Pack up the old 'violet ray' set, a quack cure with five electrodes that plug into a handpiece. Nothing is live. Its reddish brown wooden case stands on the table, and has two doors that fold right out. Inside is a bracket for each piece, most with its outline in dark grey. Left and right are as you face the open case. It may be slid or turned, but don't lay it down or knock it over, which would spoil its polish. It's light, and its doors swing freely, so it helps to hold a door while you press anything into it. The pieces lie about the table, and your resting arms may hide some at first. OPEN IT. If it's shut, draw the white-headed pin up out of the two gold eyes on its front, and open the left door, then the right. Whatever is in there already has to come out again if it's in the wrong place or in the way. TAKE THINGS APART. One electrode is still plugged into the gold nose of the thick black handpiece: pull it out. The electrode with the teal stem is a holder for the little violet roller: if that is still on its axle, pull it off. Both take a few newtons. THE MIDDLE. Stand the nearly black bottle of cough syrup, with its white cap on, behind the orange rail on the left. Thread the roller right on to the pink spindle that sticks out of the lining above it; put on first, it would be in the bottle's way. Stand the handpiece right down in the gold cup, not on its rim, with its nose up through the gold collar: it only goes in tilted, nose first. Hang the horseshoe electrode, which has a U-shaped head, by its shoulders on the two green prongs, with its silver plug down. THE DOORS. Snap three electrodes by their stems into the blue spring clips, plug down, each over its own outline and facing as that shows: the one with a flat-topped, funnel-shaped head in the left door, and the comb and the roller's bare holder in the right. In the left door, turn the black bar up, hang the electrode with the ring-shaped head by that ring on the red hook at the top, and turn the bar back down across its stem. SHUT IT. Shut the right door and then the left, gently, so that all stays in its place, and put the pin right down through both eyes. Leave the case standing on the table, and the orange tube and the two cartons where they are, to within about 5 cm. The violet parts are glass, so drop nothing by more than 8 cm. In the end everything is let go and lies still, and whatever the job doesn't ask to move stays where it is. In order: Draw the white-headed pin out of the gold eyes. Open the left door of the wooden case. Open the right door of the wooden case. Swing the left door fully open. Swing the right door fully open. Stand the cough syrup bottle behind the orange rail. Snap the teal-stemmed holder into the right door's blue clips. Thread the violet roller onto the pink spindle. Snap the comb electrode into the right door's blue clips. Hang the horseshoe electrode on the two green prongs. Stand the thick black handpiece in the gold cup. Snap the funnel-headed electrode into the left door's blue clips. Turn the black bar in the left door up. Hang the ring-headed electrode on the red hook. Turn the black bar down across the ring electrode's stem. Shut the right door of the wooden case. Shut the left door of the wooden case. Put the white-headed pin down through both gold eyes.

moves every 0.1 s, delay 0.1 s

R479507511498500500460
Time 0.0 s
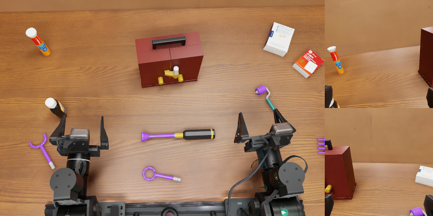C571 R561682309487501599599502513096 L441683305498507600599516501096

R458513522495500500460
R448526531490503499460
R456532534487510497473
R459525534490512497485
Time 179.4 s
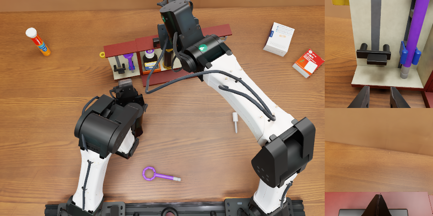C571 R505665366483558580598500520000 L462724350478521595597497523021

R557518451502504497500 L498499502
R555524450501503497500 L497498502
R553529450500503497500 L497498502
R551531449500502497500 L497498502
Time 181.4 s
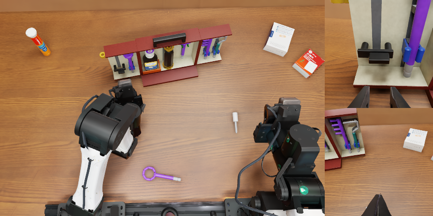C571 R567683312496545589600502503000 L462723350479521596598500521021

R499515496496499499500
R499508498
R500504499
R500503499
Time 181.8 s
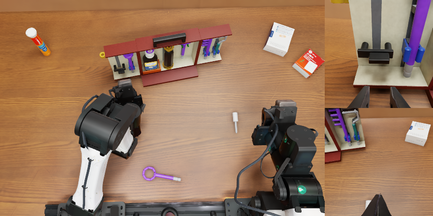C571 R566686311496548588600502504000 L462723350479521596598500521021

hold
hold
hold
hold
L502497509501500499480
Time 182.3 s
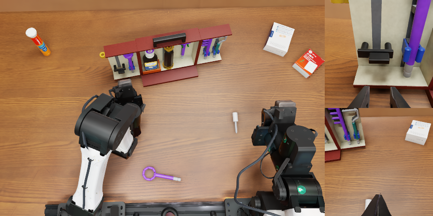C571 R566687311496548588600502504000 L462723350479521596598500521021

L503494517502500498480
L502495519502500499495
L499497515
L498502510
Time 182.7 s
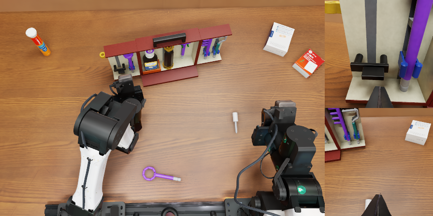C571 R566687311496548588600502504000 L462721355479518596598497522000

L497506508497501501500
L496506506497501501500
L496505505
L498504503
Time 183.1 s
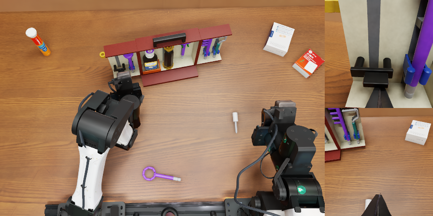C571 R566687311496548588600502504000 L460722357479520596598498522000

L500504502
L501503501
L501502501
hold
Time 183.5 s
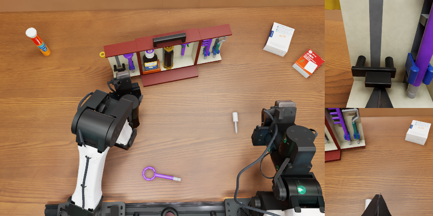C571 R566687311496548588600502504000 L460723357480520596598498521000

hold
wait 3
L500491503
L501480505502500500500
L504473505504500498500
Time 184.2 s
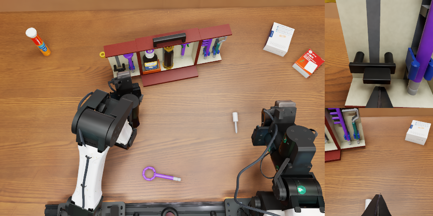C571 R566687311496548588600502504000 L460725357479524595598501521000

L507467505507499497500
L506474500505499498500
L504479496503499498500
L501478495502499498500
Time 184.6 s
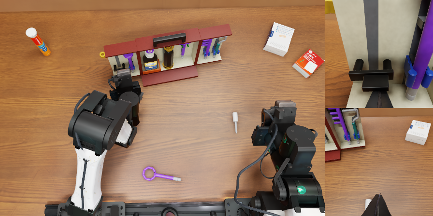C571 R566687311496548588600502504000 L460722358479524595598501521000

L498477494502500498500
L497476495503500498500
L498476496504500499500
L496475498504500498500
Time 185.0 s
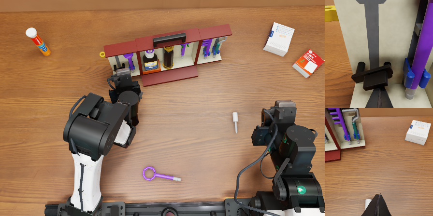C571 R566687311496548588600502504000 L460720356480525595598501520000

L494474499504500498500
L492476500505499498500
L491480501505499499500
L490485500503499499500
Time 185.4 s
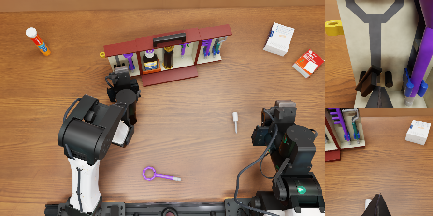C571 R566687311496548588600502504000 L460717357481524595598500519000

L489486500503499499500
L490486499503498499500
L493487498503498500500
L496487498503499500500
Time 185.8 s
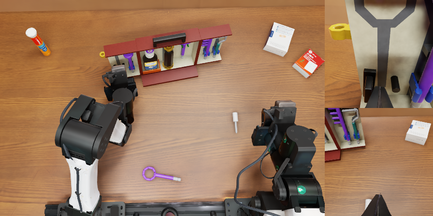C571 R566687311496548588600502504000 L458716358482524595598500519000

L496487498503499500500
L496487498503499499500
L496487498503498499500
L496489498503498499500
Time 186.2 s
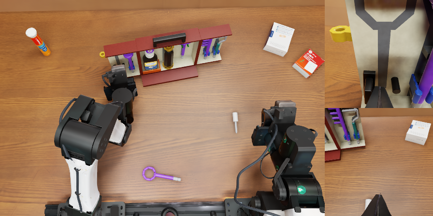C571 R566687311496548588600502504000 L457715358482523596598500519000

L497494498
L498500497
L498501498
L498500499
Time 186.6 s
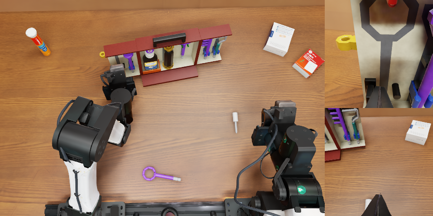C571 R566687311496548588600502504000 L457713358481521596598499519000

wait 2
L504495502502498499500
L510491506504497497500
L512493505503497497500
L512494505502498497500
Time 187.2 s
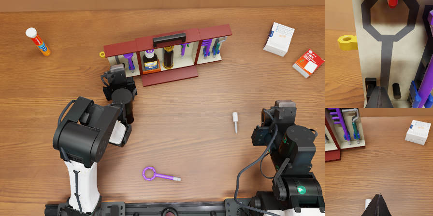C571 R566687311496548588600502504000 L457712357478520595597499523000

L513498489
L514499473501502499500
L515500467500503500500
L515503471498504501500
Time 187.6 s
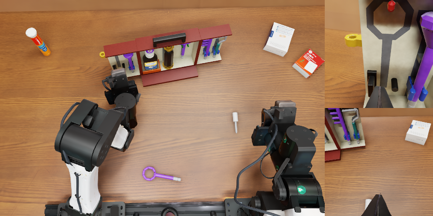C571 R566687311496548588600502504000 L459712350477520595597499524000

L511503482499503500500
L508502488499503500500
L507503494
L508501498499503499500
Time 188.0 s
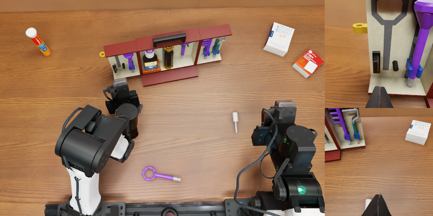C571 R566687311496548588600502504000 L459713345476521595597501524000

L510501500500503499500
L510501500500504499500
L510503500499504499500
L510503500499504499500
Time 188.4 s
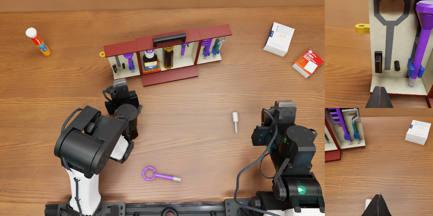C571 R566687311496548588600502504000 L459712345476521595597501525000

L510502500500504499500
L508502501499503499500
L505502501
L503502501
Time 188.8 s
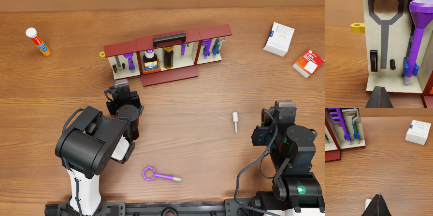C571 R566687311496548588600502504000 L460713344477522595597500523000

L502499502
L502499501
hold
hold
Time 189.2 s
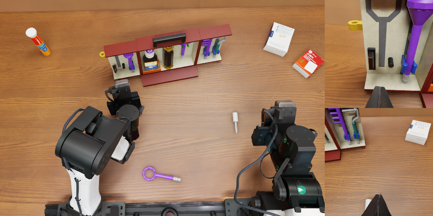C571 R566687311496548588600502504000 L461713345479522595598500522000

hold
L500498501
L500498501
L500498501
L500498501
L500498501
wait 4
R487499496496494495533 L491493486497502499500
R474499492492489490533 L483486471493505499500
R466497490491486488518 L475475457491507499500
R467490491493487488500 L470472454490507499500
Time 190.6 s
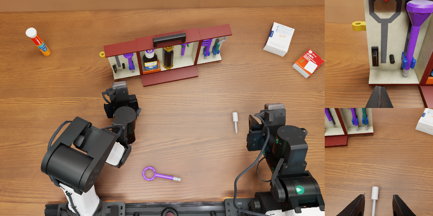C571 R558691307489559580599497516031 L457708337482530594598502518000

R468493490493488487500 L471470454491508498500
R468496490493488487500 L474469455492508497500
R468497490493489488500 L476461458495509497500
R468497490492489489500 L478453462497511497500
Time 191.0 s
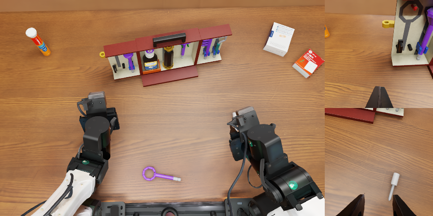C571 R546695300484572567591485538031 L445697319487543589599502514000

R466497491492489490500 L483453469499511497500
R463497491493489490500 L489456474500512498500
R460499488491488492500 L495479480497511499500
R457500486490487493500 L499497486495509499500
